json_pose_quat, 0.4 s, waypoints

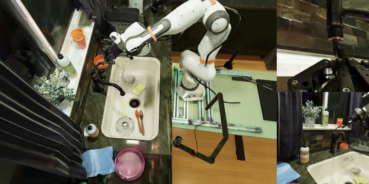R 591 60 301, 69 36 -63, -47 88 -1, 0. Camera 261 698 1221, 7 -45 -89, -99 -14 -1
{"arm": {"position": [0.591, 0.060, 0.301], "rotation": [0.418, -0.223, 0.875, 0.101], "gripper": 0.000}}

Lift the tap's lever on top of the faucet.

{"arm": {"position": [0.598, 0.062, 0.306], "rotation": [0.410, -0.222, 0.879, 0.104]}}
